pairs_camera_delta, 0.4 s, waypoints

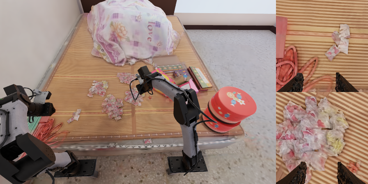R 26 -10 897, -22 25 94, 89 -35 30, 39. L -493 106 690, -4 24 97, 100 -4 6, 39. Camera 801, 2 -62 -78

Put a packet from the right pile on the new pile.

R: position x=-23 y=-5 z=+18 rotation rx=+0.7 ry=-1.7 rz=-1.1 grip=-1 | L: position x=+0 y=+0 z=+0 grip=-1
